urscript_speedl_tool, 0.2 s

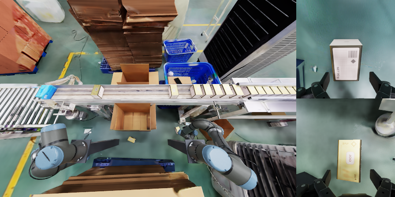R 551 1547 54, -31 94 11, 91 26 34, 88. L -886 1527 -176, 21 98 5, -20 0 98, 87. Camera 779, -1 92 40, 100 1 0

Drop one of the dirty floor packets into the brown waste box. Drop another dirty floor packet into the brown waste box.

speedl(in_tool([0.005, 0.009, 0.061, 0.00, 0.00, 0.00]), a=5) # right
rq_move(0) # right
speedl(in_tool([0.003, -0.014, 0.065, 0.00, 0.00, 0.00]), a=5) # left
rq_move(0) # left
